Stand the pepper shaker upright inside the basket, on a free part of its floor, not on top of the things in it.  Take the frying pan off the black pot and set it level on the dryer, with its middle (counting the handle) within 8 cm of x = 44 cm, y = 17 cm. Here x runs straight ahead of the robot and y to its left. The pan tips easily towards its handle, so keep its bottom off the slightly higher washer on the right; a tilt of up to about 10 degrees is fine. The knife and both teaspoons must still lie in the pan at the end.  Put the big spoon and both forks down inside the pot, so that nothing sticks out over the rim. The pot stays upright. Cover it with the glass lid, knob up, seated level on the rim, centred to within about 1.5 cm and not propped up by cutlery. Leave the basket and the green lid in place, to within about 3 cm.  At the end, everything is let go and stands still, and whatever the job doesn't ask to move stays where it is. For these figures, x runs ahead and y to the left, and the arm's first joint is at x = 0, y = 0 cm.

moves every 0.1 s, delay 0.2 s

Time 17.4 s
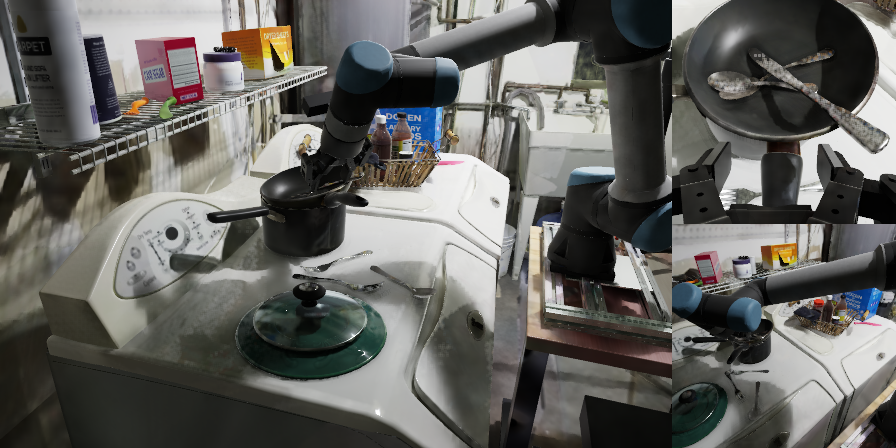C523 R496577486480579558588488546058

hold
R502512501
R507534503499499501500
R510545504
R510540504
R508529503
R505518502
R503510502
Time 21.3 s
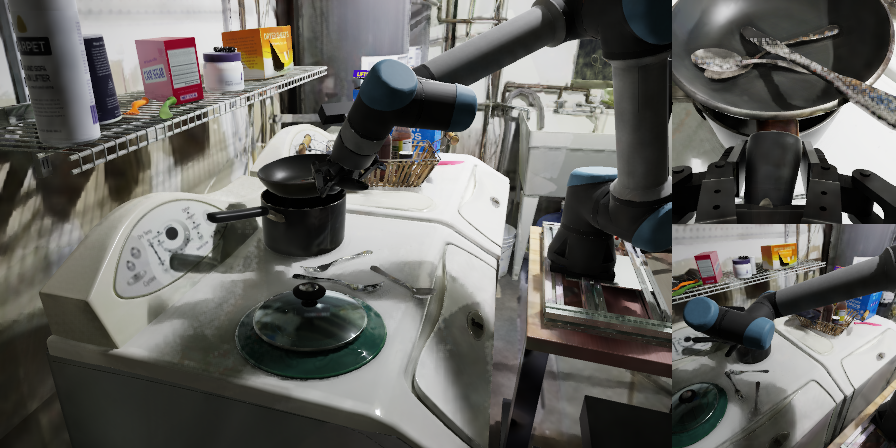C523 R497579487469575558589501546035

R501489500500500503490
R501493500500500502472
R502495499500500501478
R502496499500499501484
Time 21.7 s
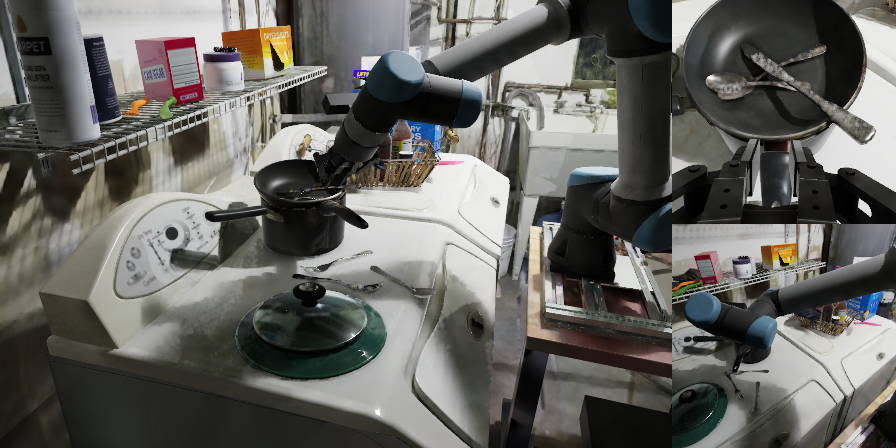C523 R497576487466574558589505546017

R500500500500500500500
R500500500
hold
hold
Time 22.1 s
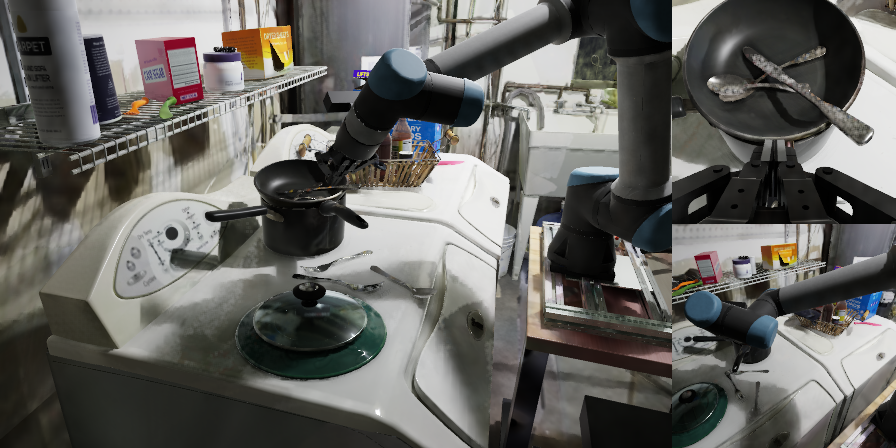C523 R497575487465574558588505546002

R499501500500500500540
R499501500500500500540
R499501500500500500540
R499501500500500500540
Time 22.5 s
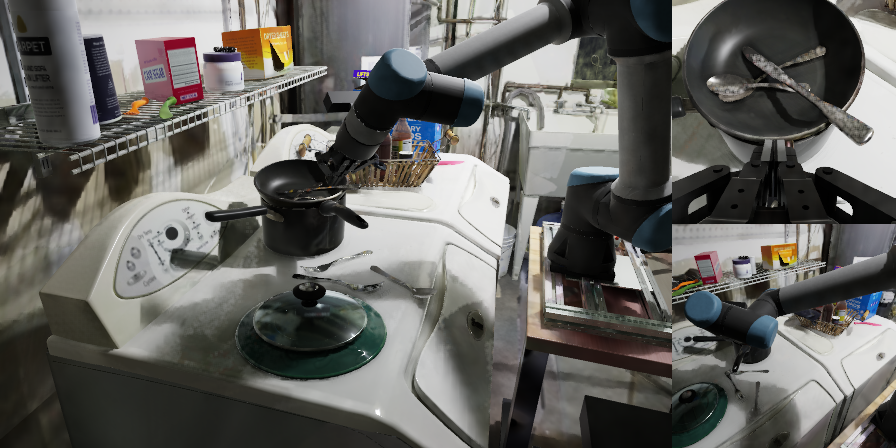C523 R497575487465574558588505546002

R499501500500500500540
R499501500500500500534
R500501500500500500519
R500501500500500500516
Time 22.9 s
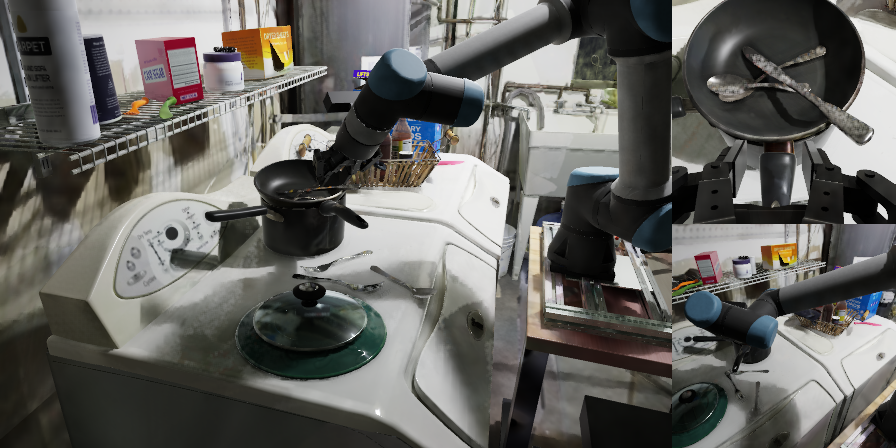C523 R497575487465574558588505546042

R500501500500500500513
hold
hold
hold
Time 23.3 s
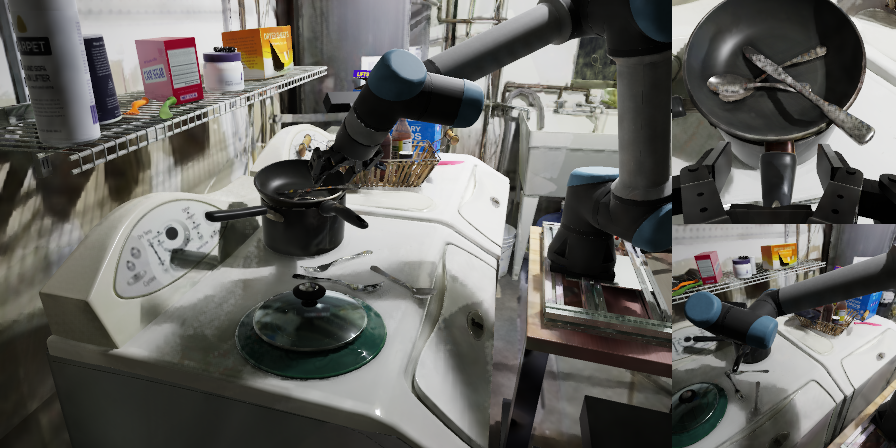C523 R497575487465574558588505546058

hold
R499506501
R496519503503499501500
R494535505505497502500
R494549508508496503500
R496555510509495503500
R498549509508496503500
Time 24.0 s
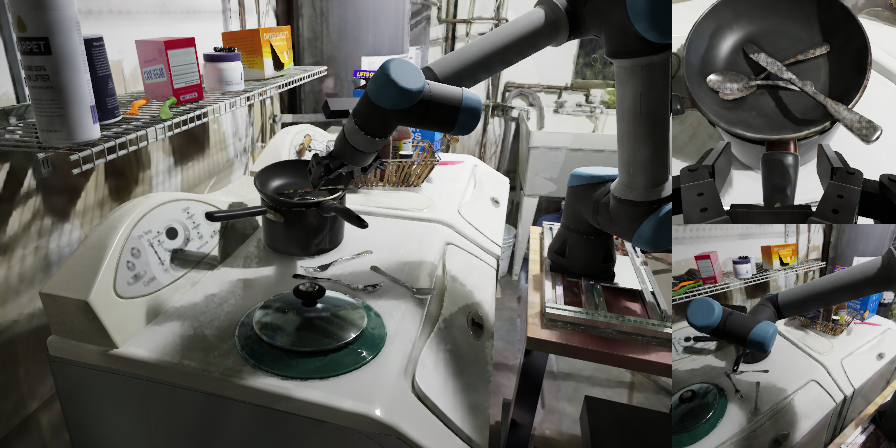C523 R495582488463571560588505548058

R500535507506497502500
R501522504503498501500
R502512502
R502506500
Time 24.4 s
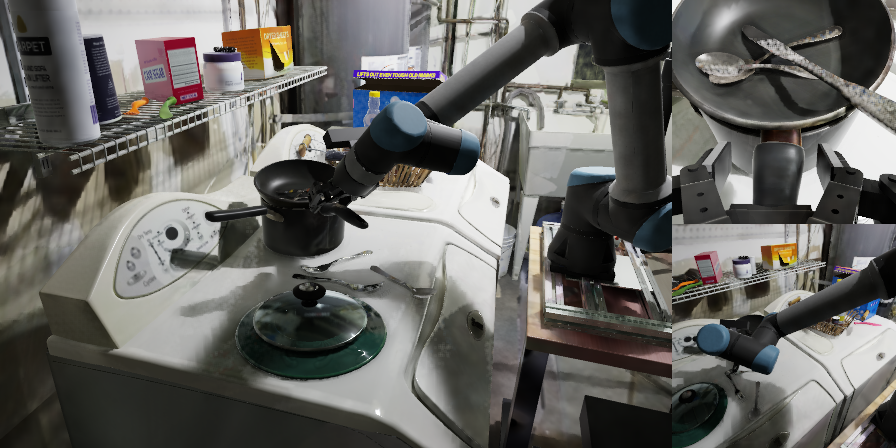C523 R495591490460567562586504551058

R501503500
hold
R501501500500500500460
R501500500500500500460
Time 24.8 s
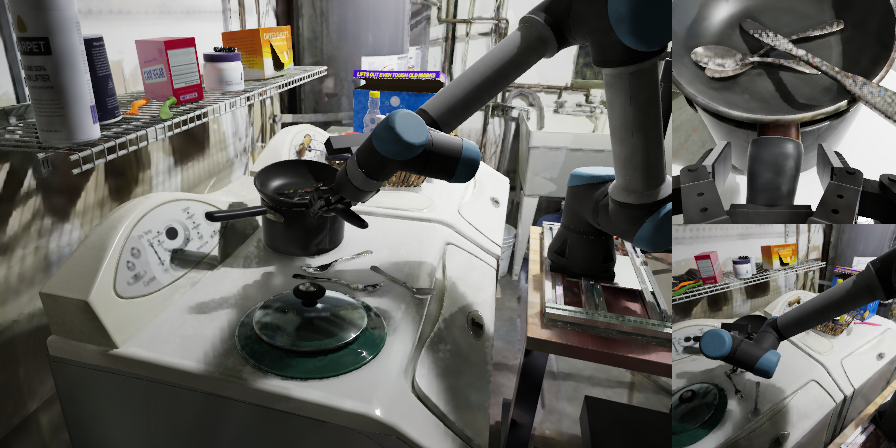C523 R495592490460567562586504551058

R501499500500500500460
hold
R500498500500500500460
R500498500500500500465
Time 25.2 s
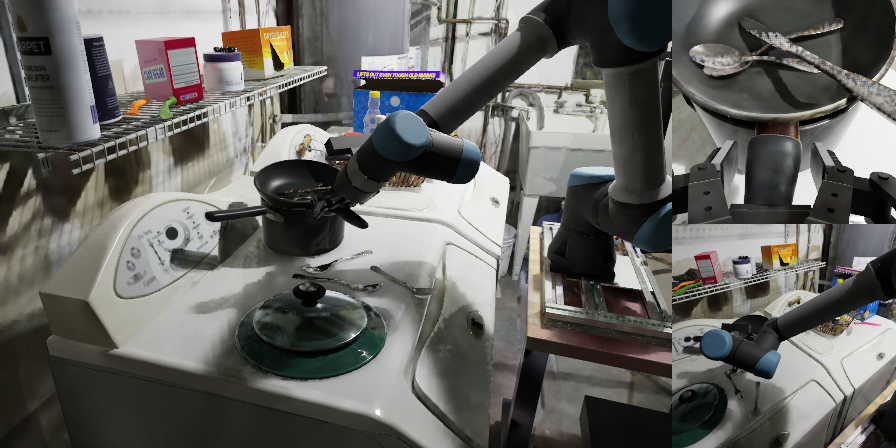C523 R495593490460567562586504551035

R500498500500500500465
R500498500500500500465
hold
hold
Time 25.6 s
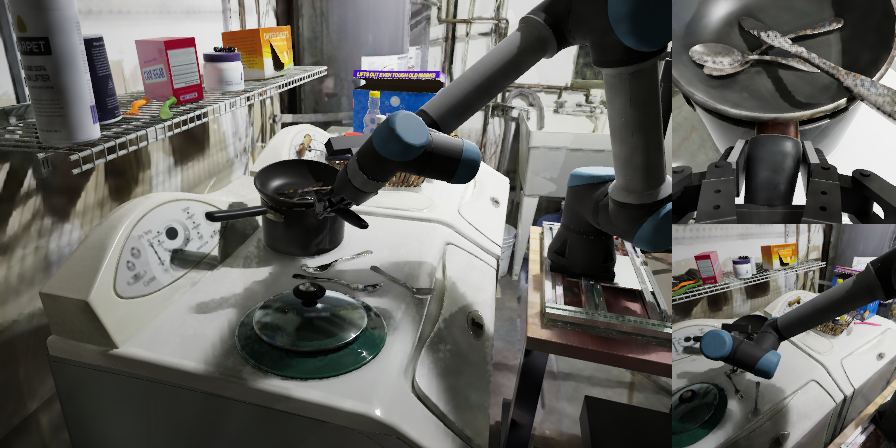C523 R495593490460567562586503551035

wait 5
R499493499
R499488499498500500490
R500482499497500499490
R500479499496500499490
R500483499497501499490
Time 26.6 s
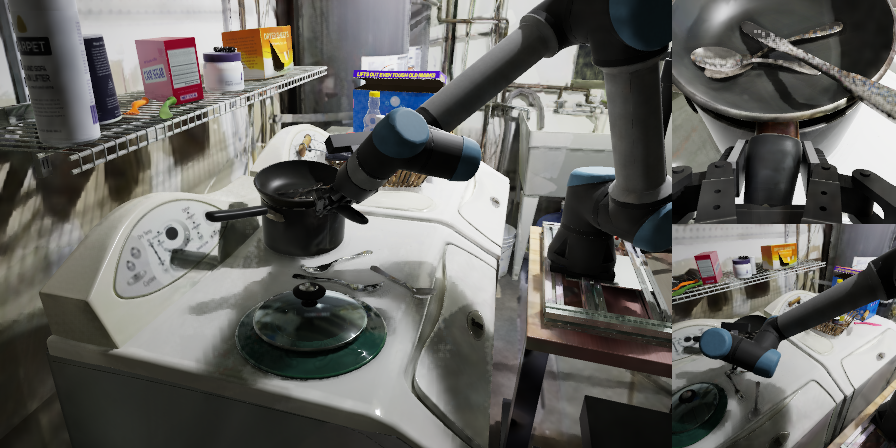C523 R495591490460568562586504551035

R500482500497501499490
R500481500
R500478500497500499490
R500476500497500499490
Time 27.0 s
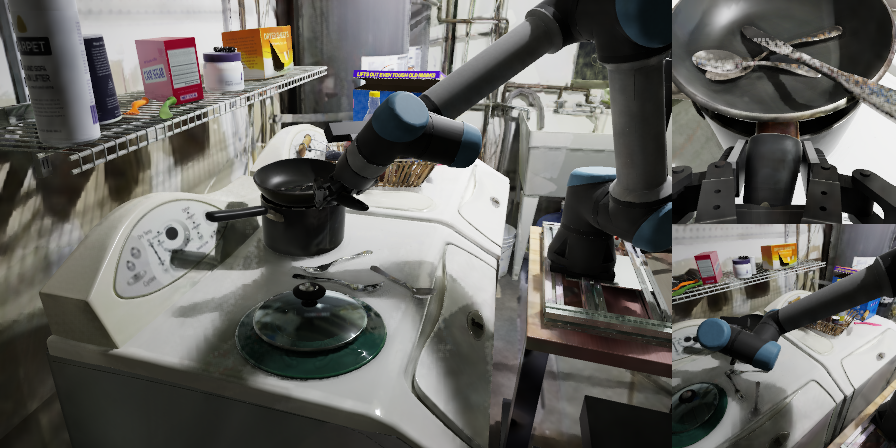C523 R495586489461570560586505551035

R500481501
R500481501
R500480501498500499490
R500478501497501499490
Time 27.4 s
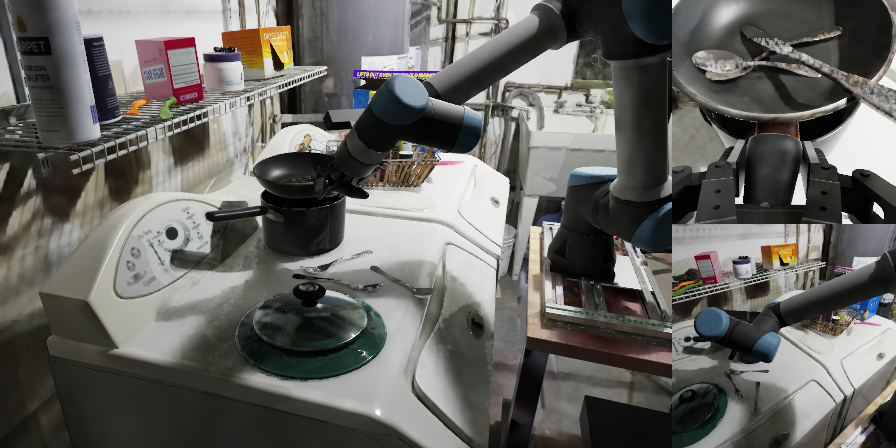C523 R496581489461571558586505551035

R500477500497501498490
R500481501
R500487501
R500492501
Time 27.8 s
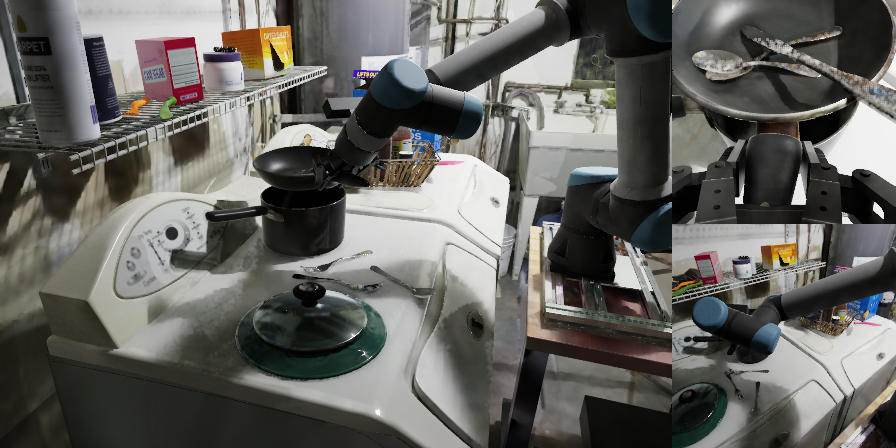C523 R496576489462573557586505551035

R500496501
R500498501
hold
hold
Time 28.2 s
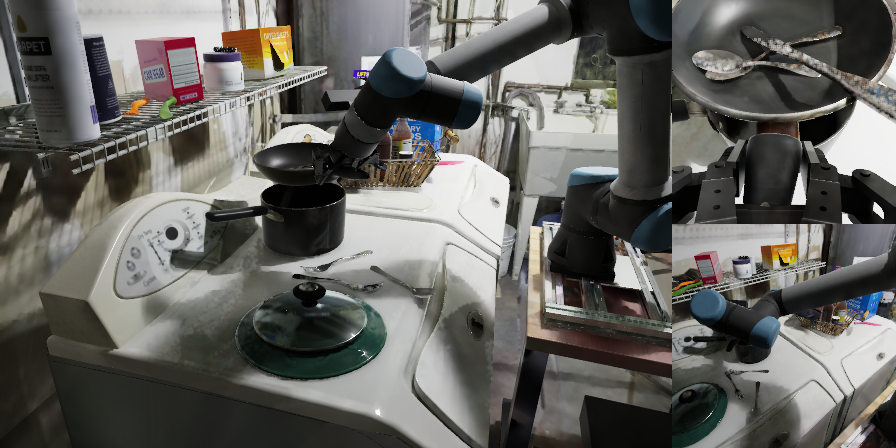C523 R496574489463574556586505550035

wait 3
R511499504
R539496512500502501490
R577495523500504501490
R615498535500507501490
R601500530500506500490
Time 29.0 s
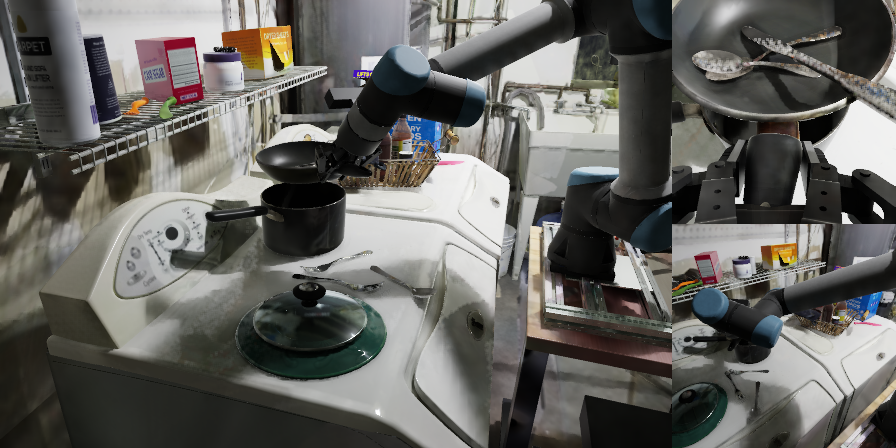C523 R501573491463574557587505549035

R615508535501507500490
R613515534501506500490
R600517530501505500490
R573515522501504500490
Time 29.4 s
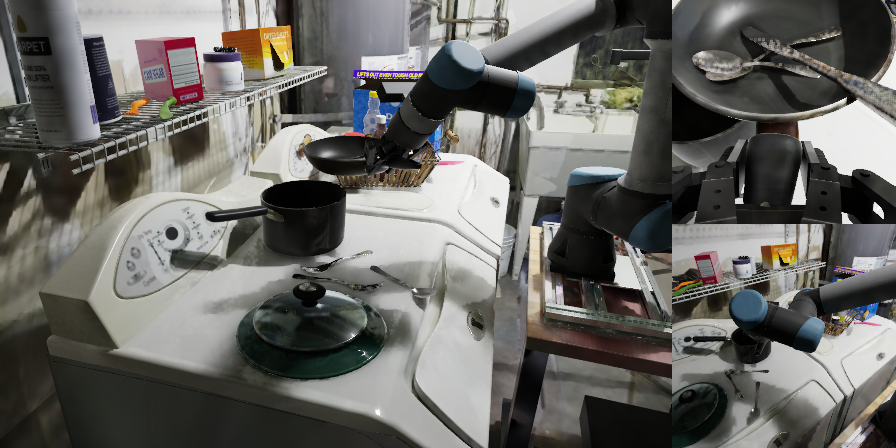C523 R530573500466573559590506544035

R547512514
R526508507
R513506503
R507504501
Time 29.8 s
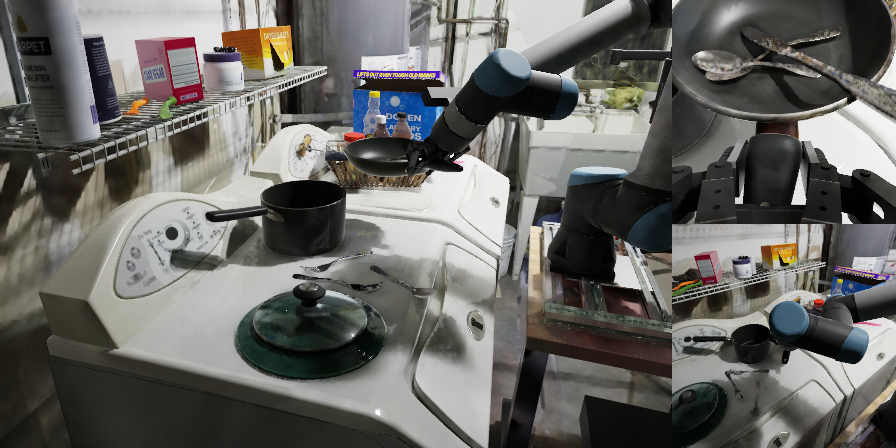C523 R544576504467573560591507541035

R504504500
R502503500
R501502500
hold
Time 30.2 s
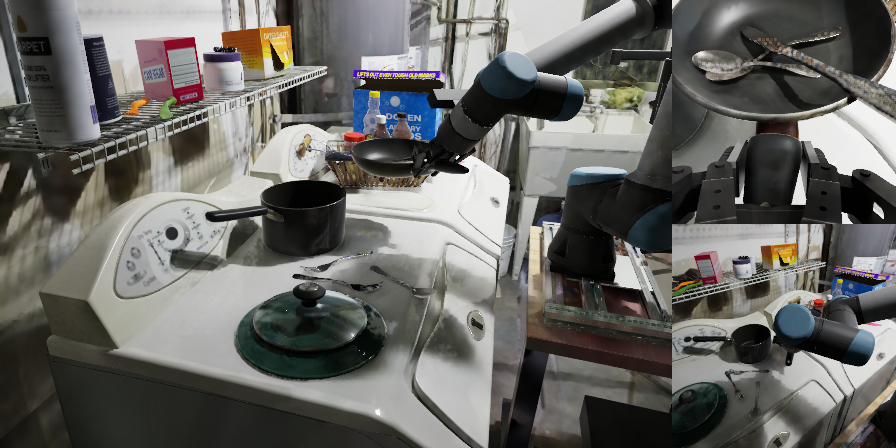C523 R545576504468573560591506541035

hold
R497508499
R493528498
R489556496
R488581496
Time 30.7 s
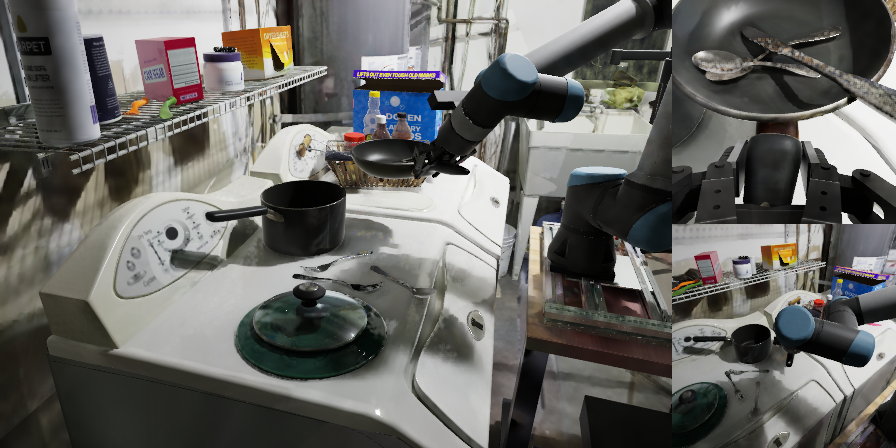C523 R545578504468573560591506541035

R491597497
R497597499
R501581500
R503556501
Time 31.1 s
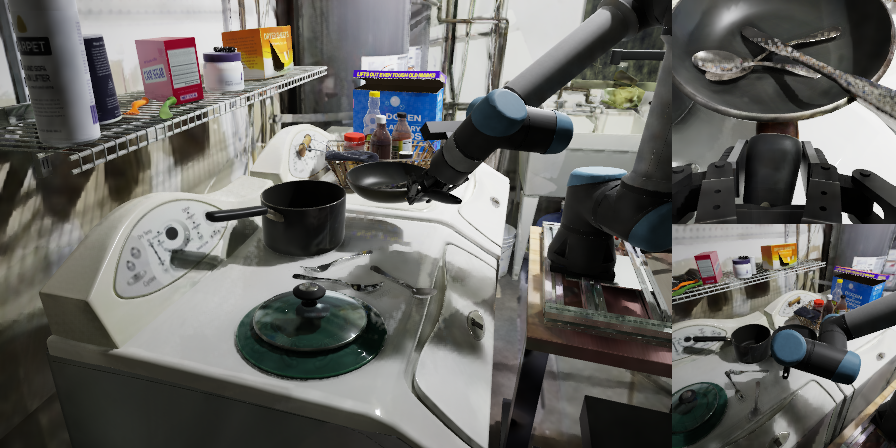C523 R543597503468573560591506541035

R502533501
R501517501
R500508500
R499504500
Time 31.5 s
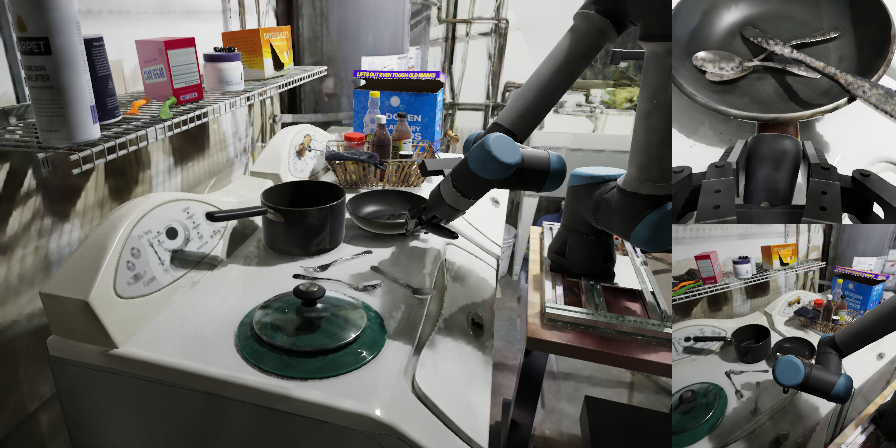C523 R543610503468573560591506541035

R499502500
hold
hold
R500500500500500500521
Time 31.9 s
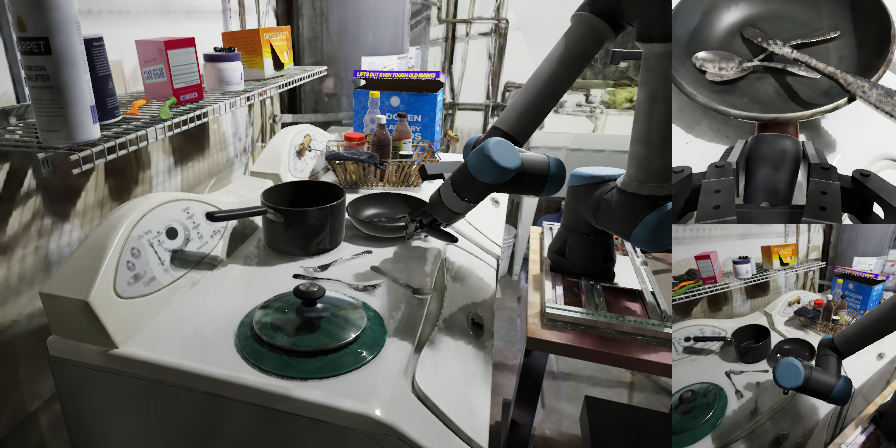C523 R543611503468573560591506541035

R500499500500500500521
R500499500500500500521
R500499500500500500521
R500499500500500500521
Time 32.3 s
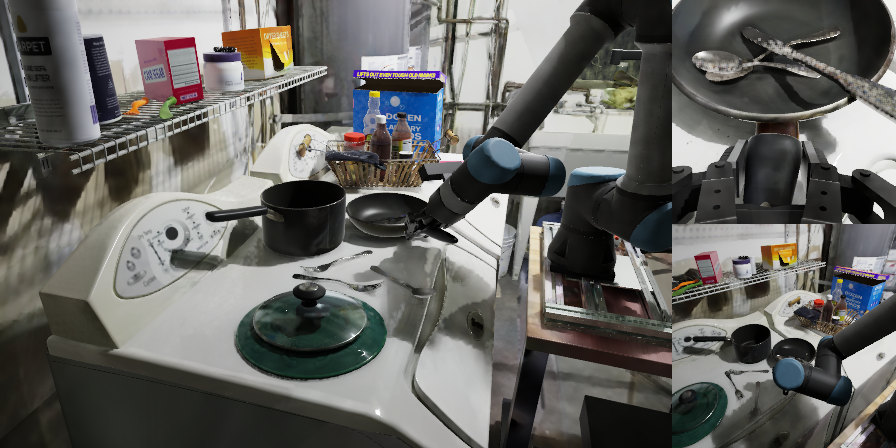C523 R543611503468573560591506541035

R500499500499500500507
hold
hold
R499495499
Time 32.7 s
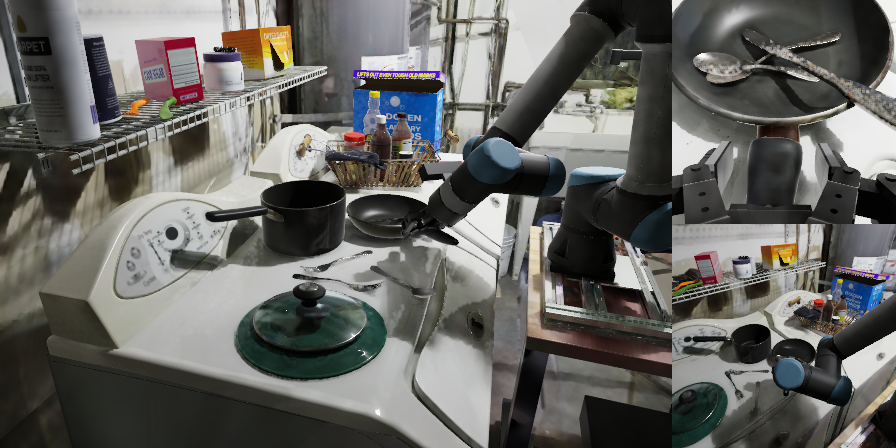C523 R543611503468573560591506541056

R497481497497500498500
R496462495495499497500
R497442493493499496500
R501428492491499496500
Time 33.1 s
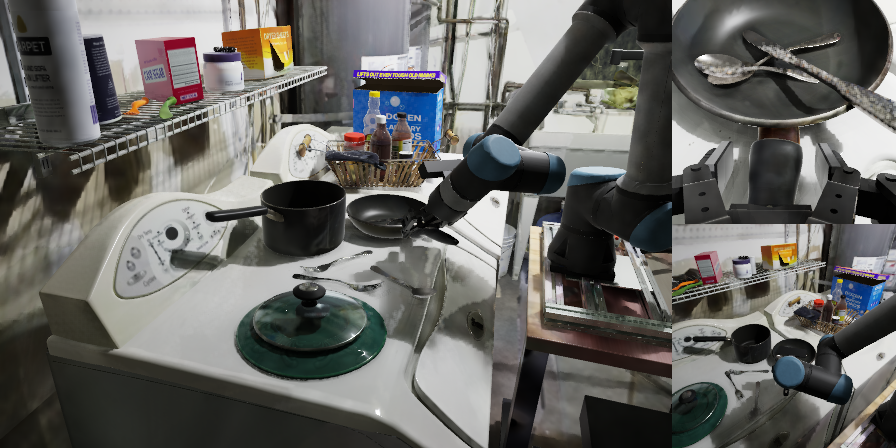C523 R543607503469575559591506541056

R506425493491499496500
R508436495492500497500
R507454497495500498500
R505472498497500499500
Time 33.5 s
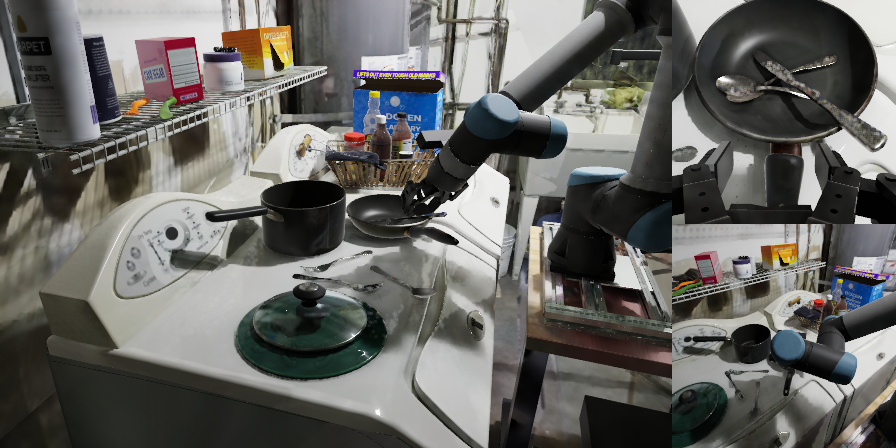C523 R543592501471579554591506541056

R502485499
R501493499
R500497500
hold
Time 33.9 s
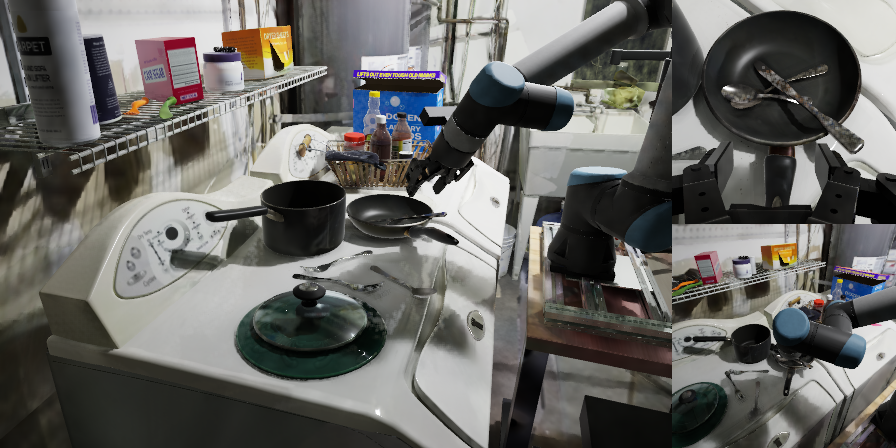C523 R545585501472581552591506541056

hold
hold
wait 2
R499500500500500500480
R499501500500500500480
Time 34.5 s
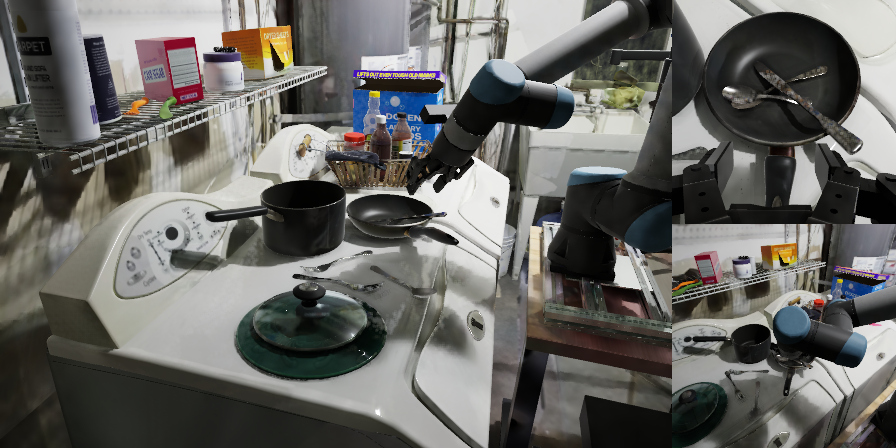C523 R545585501471581551591506541056

R499501500500500500480
R500501499
R500501499500500500488
hold
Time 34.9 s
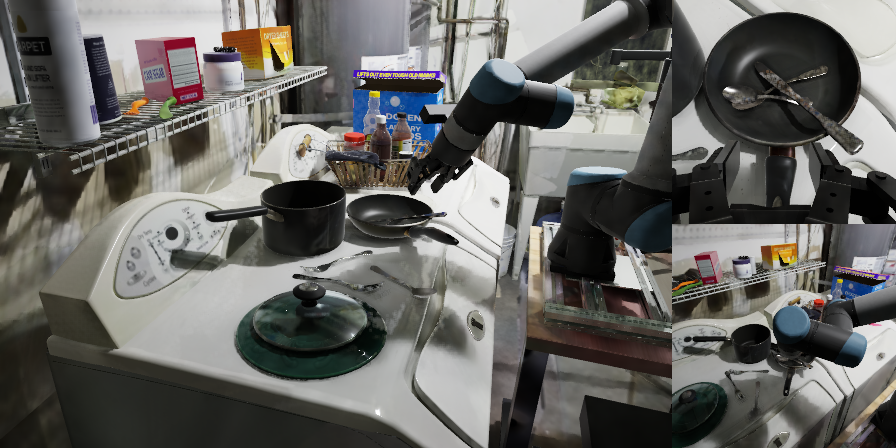C523 R544585501471581551591506541036

hold
R499503497498499498500
R495509489492497493500
R490515478484495487500
R486520466476492482500
R483520458471491480500
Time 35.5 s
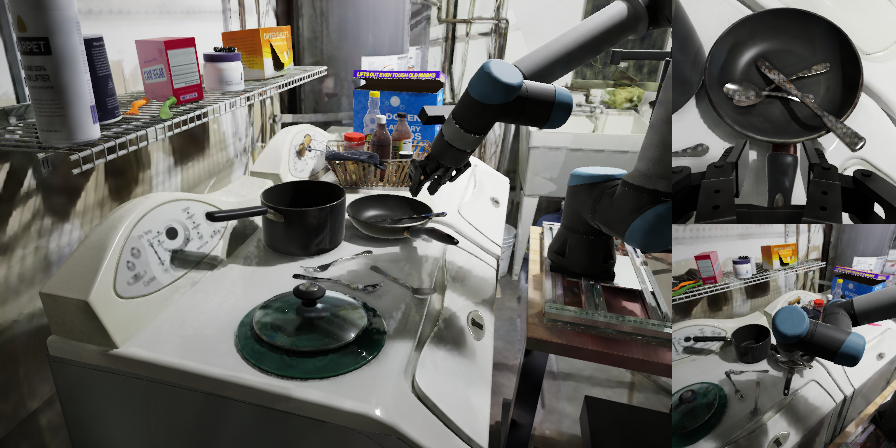C523 R544586499473584548590505542036

R483516456470491480500
R485510463474492484500
R490505474482495489500
R494502485489497494500
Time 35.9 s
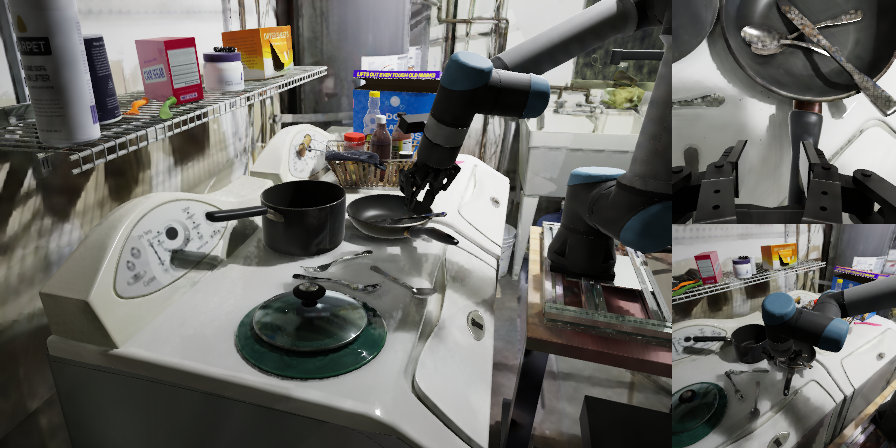C523 R540591490485596525588501548036

R497501493494498497500
R499501497497499498500
hold
hold
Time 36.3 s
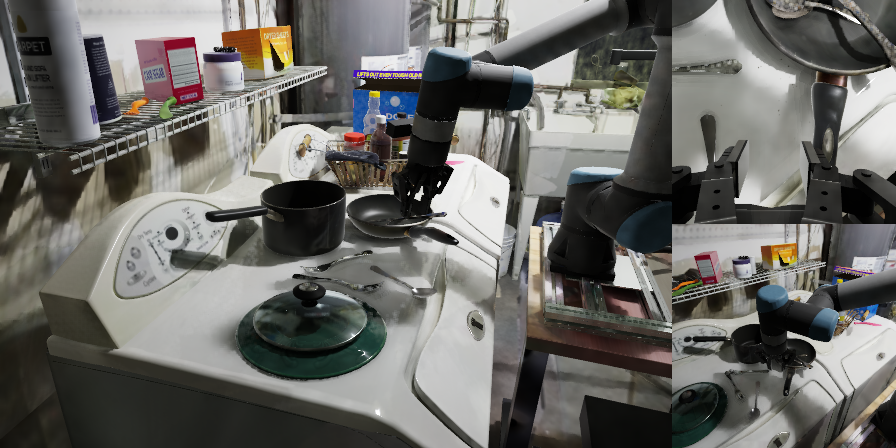C523 R538592486489598516586501551036

R498505494498499498500
R491516477492497494500
R483530456484494488500
R477541437477492484500
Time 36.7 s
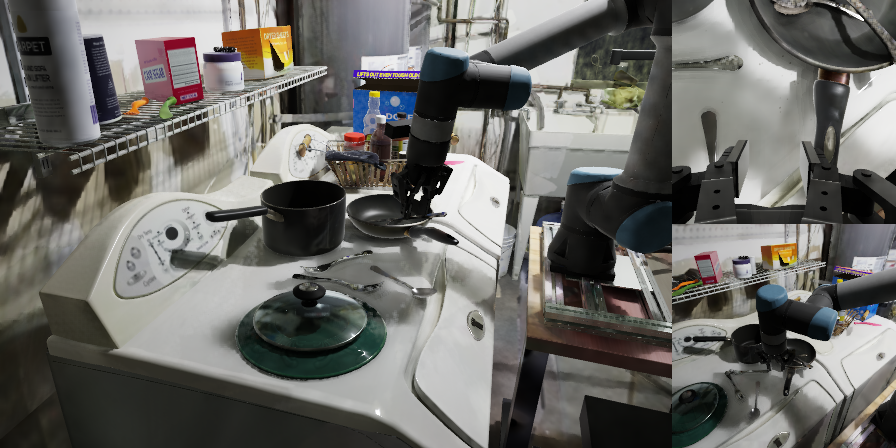C523 R538592485491599514586501551036

R475545429473492482500
R479540436476493484500
R485528454482495489500
R491517472489497493500
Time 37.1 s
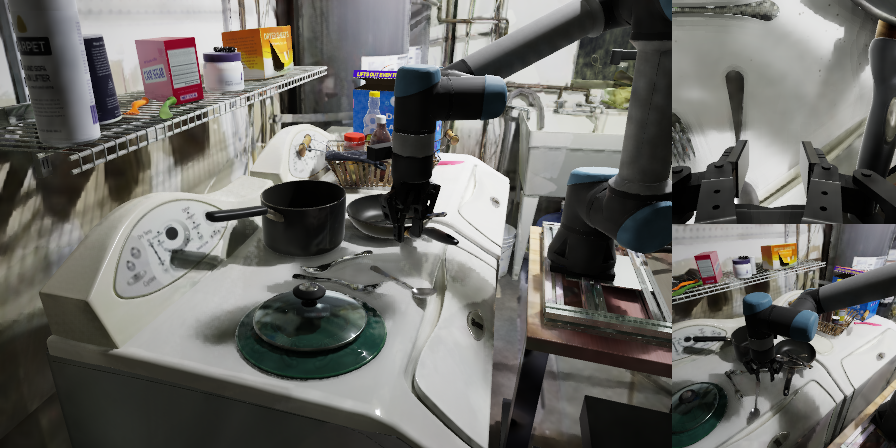C523 R532602470504600495583500556036

R495509485494498496500
R498504493498499498500
R499502497
hold
